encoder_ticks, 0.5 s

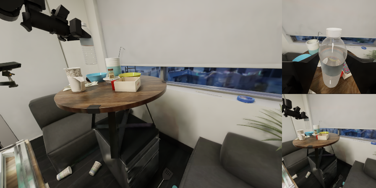R joints 0 91 74 5 -1 0, 512 2 299, 98 2 -21, 1 -100 -1, 60. Camera 207 -551 190, 76 54 -36, 56 -82 -5
2046,3084,2887,2104,2036,2052,60

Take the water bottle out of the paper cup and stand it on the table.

2013,3205,2691,2422,2043,2053,56
